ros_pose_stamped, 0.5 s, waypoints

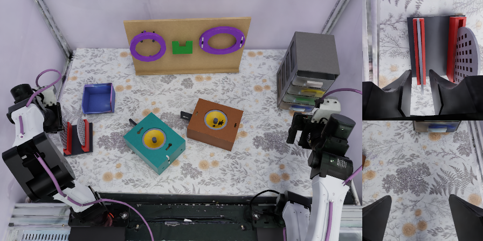R 228 -360 201, 82 -11 -56, -13 -99 -1, 79. L 286 476 108, 43 8 -90, 18 -98 0, 25. Camera -173 12 972, 50 2 -87, 1 -100 -2
right_pose: {position: {x: 0.2281, y: -0.3604, z: 0.2015}, orientation: {x: 0.880, y: -0.061, z: 0.469, w: 0.029}}
right_gripper: {position: 0.0794}
left_pose: {position: {x: 0.2858, y: 0.4762, z: 0.1085}, orientation: {x: -0.970, y: -0.086, z: -0.226, w: 0.020}}
left_gripper: {position: 0.0250}

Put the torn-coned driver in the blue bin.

right_pose: {position: {x: 0.2282, y: -0.3603, z: 0.2017}, orientation: {x: 0.880, y: -0.061, z: 0.470, w: 0.029}}
right_gripper: {position: 0.0797}
left_pose: {position: {x: 0.2778, y: 0.4691, z: 0.1416}, orientation: {x: -0.974, y: -0.092, z: -0.207, w: 0.013}}
left_gripper: {position: 0.0254}
